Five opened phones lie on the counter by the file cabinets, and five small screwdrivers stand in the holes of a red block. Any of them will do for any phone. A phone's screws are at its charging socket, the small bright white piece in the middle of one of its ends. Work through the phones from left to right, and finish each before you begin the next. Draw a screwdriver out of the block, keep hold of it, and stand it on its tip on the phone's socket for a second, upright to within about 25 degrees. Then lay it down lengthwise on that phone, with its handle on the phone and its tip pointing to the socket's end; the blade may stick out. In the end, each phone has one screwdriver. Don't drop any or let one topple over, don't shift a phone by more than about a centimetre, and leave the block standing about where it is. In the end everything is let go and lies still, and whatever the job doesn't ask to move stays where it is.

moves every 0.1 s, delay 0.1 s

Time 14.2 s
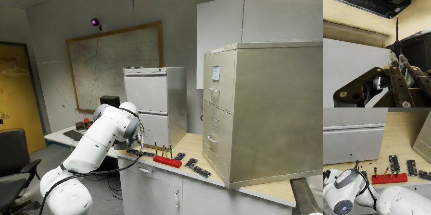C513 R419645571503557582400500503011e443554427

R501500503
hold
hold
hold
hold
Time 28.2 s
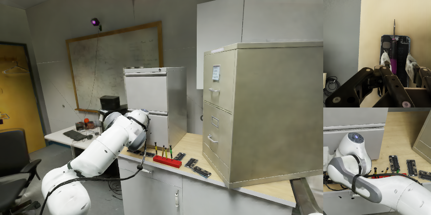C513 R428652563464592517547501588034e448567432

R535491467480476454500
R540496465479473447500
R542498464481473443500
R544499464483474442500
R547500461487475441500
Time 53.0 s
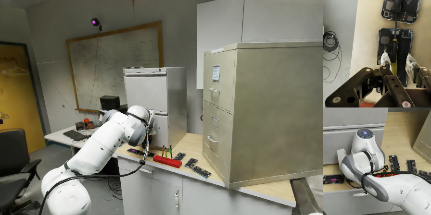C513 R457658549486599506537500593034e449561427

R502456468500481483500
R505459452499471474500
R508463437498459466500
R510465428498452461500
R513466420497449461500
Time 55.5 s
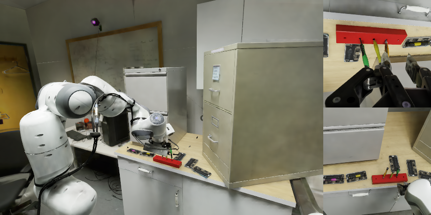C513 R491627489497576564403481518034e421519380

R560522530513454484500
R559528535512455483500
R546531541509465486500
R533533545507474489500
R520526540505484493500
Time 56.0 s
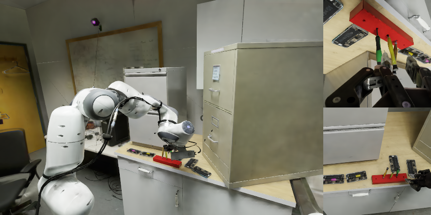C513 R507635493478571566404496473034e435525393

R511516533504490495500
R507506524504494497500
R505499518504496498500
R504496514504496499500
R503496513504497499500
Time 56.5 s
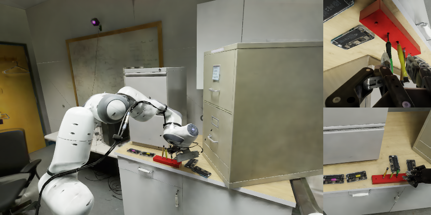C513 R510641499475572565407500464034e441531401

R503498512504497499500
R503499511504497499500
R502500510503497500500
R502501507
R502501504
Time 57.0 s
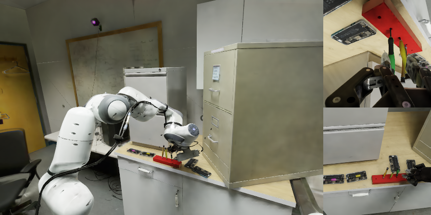C513 R510640502474570566408501462034e442532402

R501501502
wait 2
R499498499
R499498499
R499498499e495498502
R499499499
R499499498
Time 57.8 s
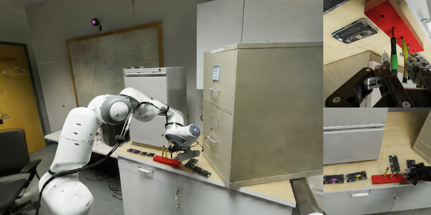C513 R511640503473570566408501461034e443533403

hold
hold
hold
hold
hold
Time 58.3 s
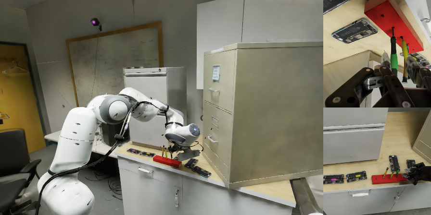C513 R511640503473570566408501461034e442533403

hold
hold
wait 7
R499502503
R498505506
R495512511
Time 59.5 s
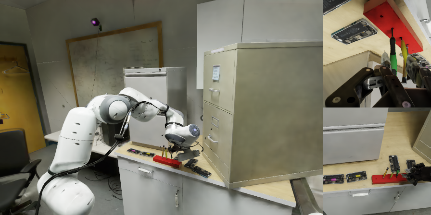C513 R511641502473570566408501461034e442533404

R494518516
R494523519
R496526521
R500521518
R504516515
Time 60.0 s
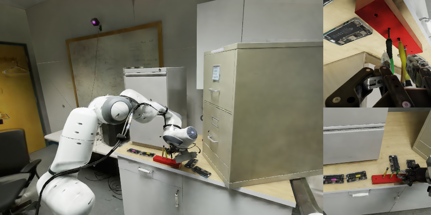C513 R506645506472569566408500461034e442534406

R507509512
R508506510
R508504509
R508504509
R507504508
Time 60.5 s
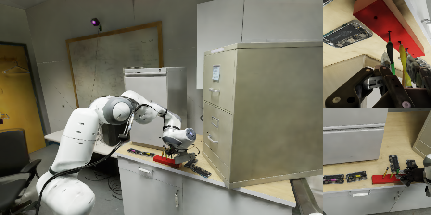C513 R506647508472570566408501461034e442536408

R506504505
R504502503
R503500500
R501499499
R500498498
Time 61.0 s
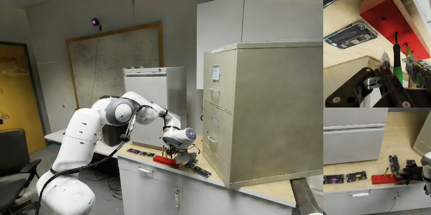C513 R508649510473570566408502461034e443537409

R499498498
R498498499
R498498499
R498498499
R498498499
R498498499
R498498499
R498498499
R499498499
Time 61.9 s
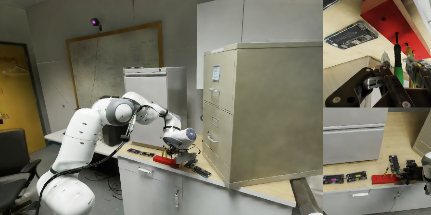C513 R508649510473570566408501462034e443537409

R499498499
R499499499
R499499498
R498500498
R498500498
R498501498
R498501498500500500466
R498501498500500500466
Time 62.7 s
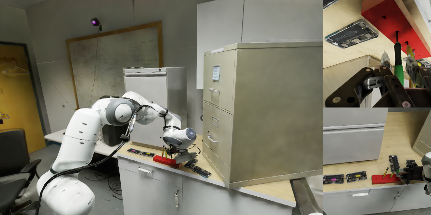C513 R508648510474570566408502462033e443537409

R498501498500500500469
R499500499500500500479
R499499499500500500489
R499500499500500500490
R499500499500500500490
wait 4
R500500499
R500500499502500501490
R501499497505500502490
R502499496508500504490
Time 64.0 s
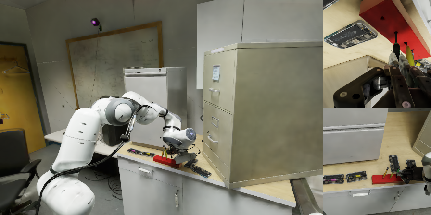C513 R508648509474569567407501462011e444537408

R501496495508499504490
R500494494507499503490
R500486495505499502490
R499478497503499501490
R499471498
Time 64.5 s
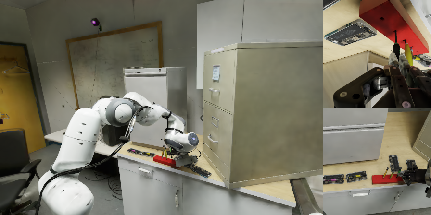C513 R508647508472564572407500463011e444536407

R499469499
R501475501
R503483502498500500490
R511490513497503500490
R518494524495507500490
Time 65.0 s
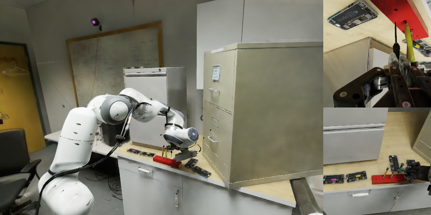C513 R508637508472561574407501464011e442533403

R531496545494513499490
R543497565493518498490
R551502581492521498490
R556508589492523498490
R555519584492521497490
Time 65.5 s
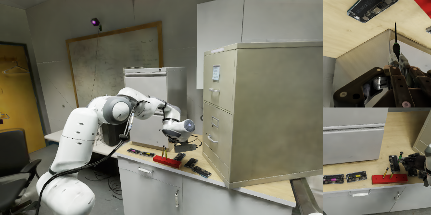C513 R516631522486564575402499483011e442536408

R553526577492519497490
R543534559494514497490
R535538545495509497490
R525537531496505497490
R519533521497502497490
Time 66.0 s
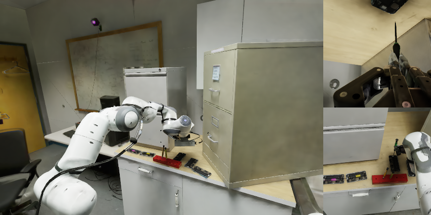C513 R528638542500569573400498503011e445550422

R514524516498501496490e511528514
R511517514498500496490
R509511513499500497490
R508508512
R508508511
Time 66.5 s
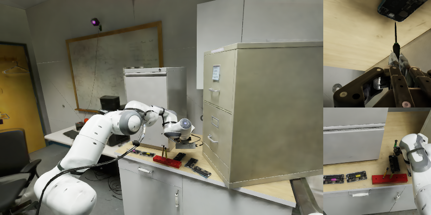C513 R530643544503570572400499505011e447555425

R507508511
R506509511
R506508511
R505504510
R504500507
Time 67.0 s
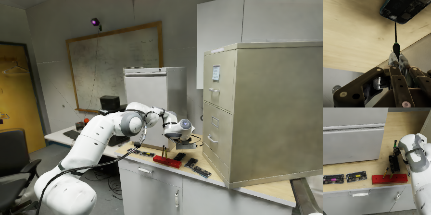C513 R531646545503571571400500504011e448557426

R503496504
R502495501
R500496499
R498498498
R497500498
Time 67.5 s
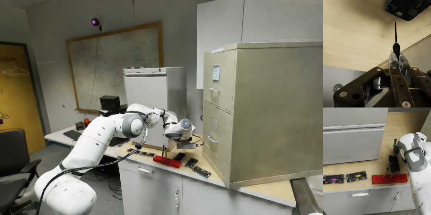C513 R533645547504570571400501505011e448559427

R496500498
R497500498
R497500498
R497500498
R497500498
R497500498
R497500498
R497500498
R497500498
R498499498
R498499498
R498498499
R498498499
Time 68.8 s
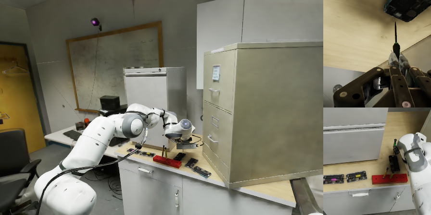C513 R532646546504570571400501505011e448559427

R498498499
hold
hold
hold
hold
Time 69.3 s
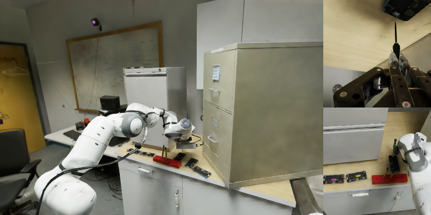C513 R532645546504570571400500504011e448558427

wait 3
R501502500
R501504499
R500507498
R500509498499500500490
R500509499
R500508499
R501507500
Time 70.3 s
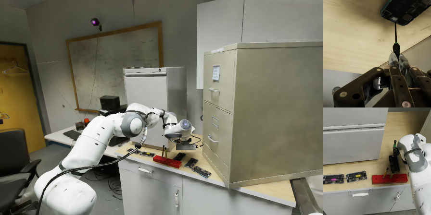C513 R531647545503571570400500505011e448558427

R501506500
R502504501
R502503502
R502502502
R502502502
R502502502
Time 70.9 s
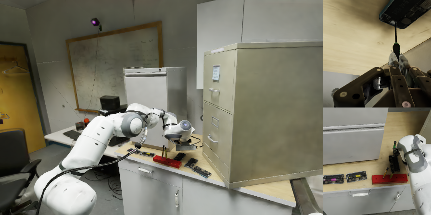C513 R531648545503571570400500504011e448558427

R502502502
R502502502
R502502502
R503502502
R503502502
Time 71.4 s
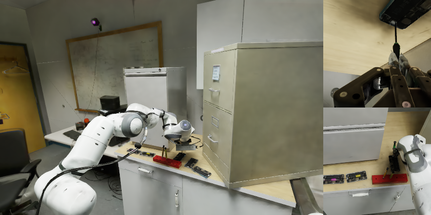C513 R531648545503571570400500504011e448558427

R502502502
R502502501
R502502501
R502502501
R501502501
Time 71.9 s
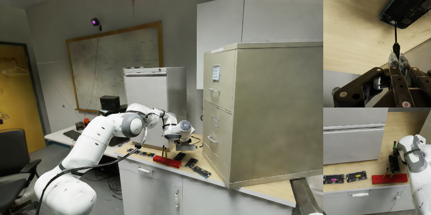C513 R531648545503571570400500504011e448559427

R501502501
R501502501
R501501501
R501501501
R501502501
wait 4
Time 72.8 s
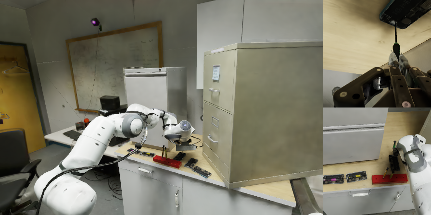C513 R531648546504571571400501504011e448559427

hold
hold
hold
R500501498
hold
hold
hold
R500501498
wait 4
R500499498
R499496498
R500487499501500500490
R501479501
R501476501502500499490
R501474502
R500476501502501500490
R500478500502502501490
R501480499503507506490
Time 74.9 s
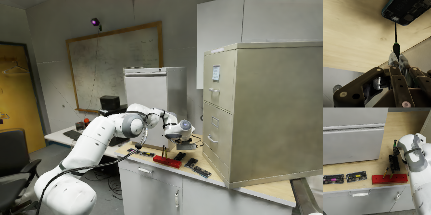C513 R532647546504570571400501505011e448559427

R503480499504513512490
R505481498506522520490
R508483497508529527490
R509485495509535532490
R509489493509538535490
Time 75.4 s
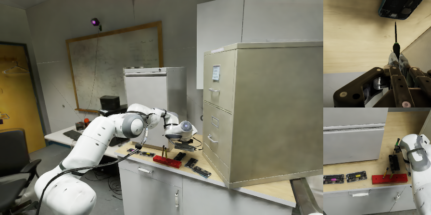C513 R535645546508566574407477530011e449559427

R507493492509540537490
R504494491509541537490
R502495491509541538490
R500495490510541538490
R497495490510541538490
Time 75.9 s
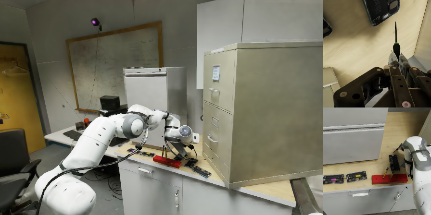C513 R540647543516564576446442560011e449560427

R495496490510541538490
R492495490510541538490
R490495491510541538490
R487494491510541538490
R486493491510541538490e487483497
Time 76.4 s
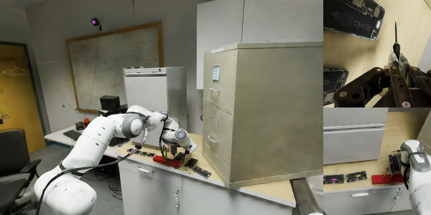C513 R541650541525564572512424564011e447559428

R484492491510541538490e485482497
R483491491510541538490
R481490491510540538490
R480489491510540538490
R480487491509540538490
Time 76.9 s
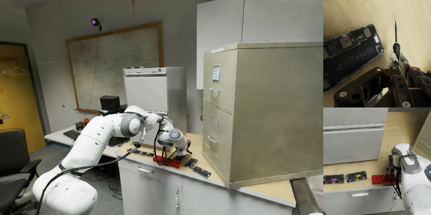C513 R539654540530568566572438531011e444559430

R479486492509541538490
R478484493509541538490
R476484495509541540490
R477484496509539539490
R479484496508537537490
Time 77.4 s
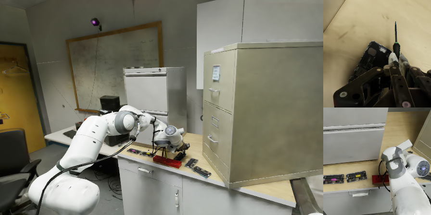C513 R534655540530575559595481477011e436559433

R483485495506530530490
R485486495505523524490
R488488495503515516490
R490491494501509511490
R491495495500505507490
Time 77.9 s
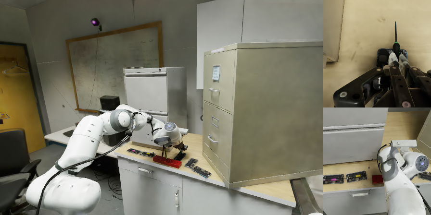C513 R532654540526578557587506452011e433558434

R491499495500502505490
R492502496500501504490
R492503497500501503490
R492501499501501503490
R493498501501501503490
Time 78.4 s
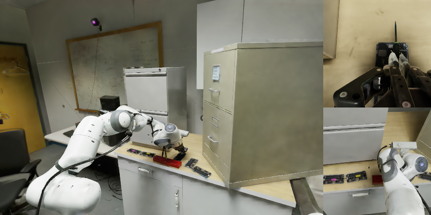C513 R532659538525580555586508450011e433559435

R494494502502501503490
R495492503502501503490
R495491504503501502490
R495491504503501502490
R495491504503501502490
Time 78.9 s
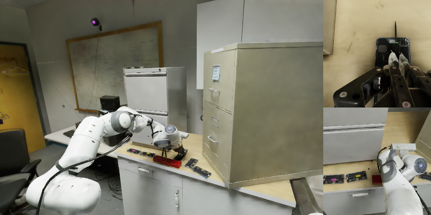C513 R531661538525580555586508449011e433560436

R495492504503501502490
R495492504502501502490
R496492503502500502490
R496492503e503493495
R496492503
R496492503
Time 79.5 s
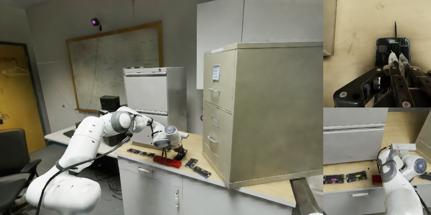C513 R531661538525580555585509449011e433560435

R496492502
R496492501
R498492500
R499493499
R499495497
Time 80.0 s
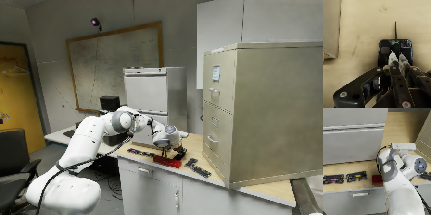C513 R530660539524579556585510449011e434559435

R499499497
R498502496
R498503496
R498503497
R498501499
